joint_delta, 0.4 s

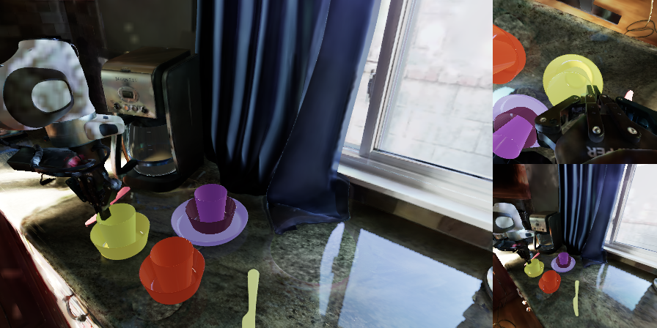R joints 7 -9 18 -148 -6 138 10, 400 162 79, 3 -11 -99, -33 94 -12, 5. Camera 193 -407 481, 68 57 -47, 64 -76 1

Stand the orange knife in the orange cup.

R492499509497488505504521
